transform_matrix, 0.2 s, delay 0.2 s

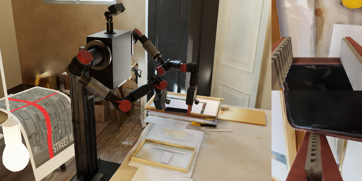R 356 147 72, 8 53 -84, 1 -85 -53, 0. L 526 150 74, -5 -1 -100, 1 -100 1, 39. Base. Head 0 58. Camera 799 -1616 853, -32 88 -34, 94 34 0
right matrix: 0.997 0.009 0.083 0.356 -0.036 -0.848 0.529 0.147 0.075 -0.530 -0.845 0.072; gripper: 0.000
left matrix: 0.999 0.014 -0.051 0.526 0.014 -1.000 -0.007 0.150 -0.052 0.007 -0.999 0.074; gripper: 0.039
base: 0.000 0.000 0.000
head: 0.000 1.012

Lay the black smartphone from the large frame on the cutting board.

right matrix: 0.995 -0.010 0.096 0.342 -0.060 -0.847 0.529 0.132 0.076 -0.532 -0.843 0.066
left matrix: 0.999 -0.007 -0.052 0.512 -0.007 -1.000 -0.006 0.131 -0.052 0.007 -0.999 0.068; gripper: 0.040
